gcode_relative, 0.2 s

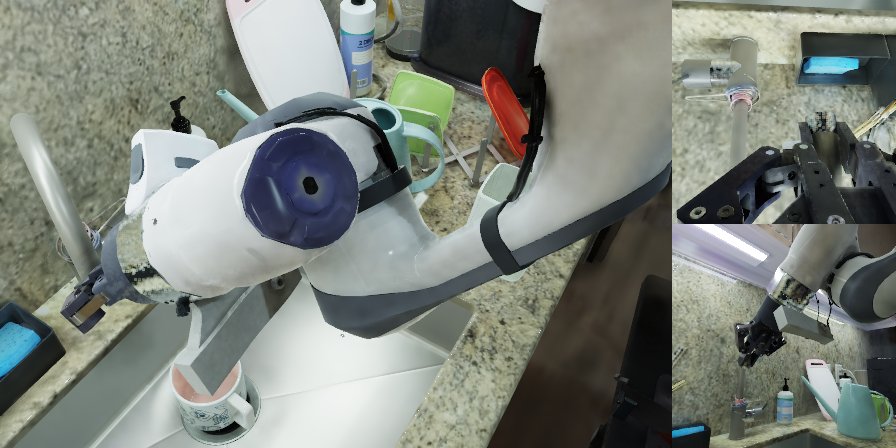R 725 189 391, 71 -1 -71, 3 100 2, 23. Camera 359 401 871, 30 -59 -74, -89 -45 0

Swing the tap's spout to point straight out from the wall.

G91 G1 X-4.7 Y-16.6 Z0.0 A0.0 B0.0 C5.2 S0.1
